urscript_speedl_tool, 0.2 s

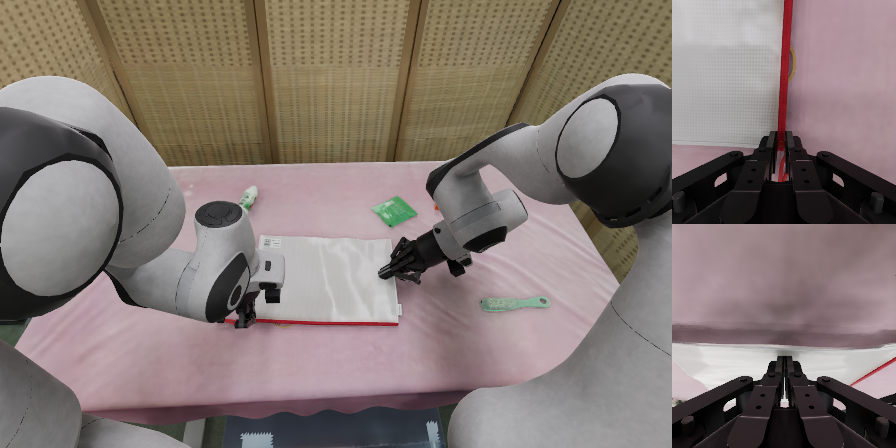R 143 765 506, -72 69 -6, 8 -1 -100, 1. L -165 759 386, 0 100 0, 4 0 -100, 8. Camera 795, 2 76 65, 100 -3 0

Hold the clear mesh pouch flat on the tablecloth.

speedl(in_tool([0.003, 0.014, 0.004, 0.00, 0.00, 0.00]), a=5) # right
rq_move(254) # right
speedl(in_tool([0.107, 0.003, 0.001, 0.02, 0.01, 0.04]), a=5) # left
rq_move(254) # left
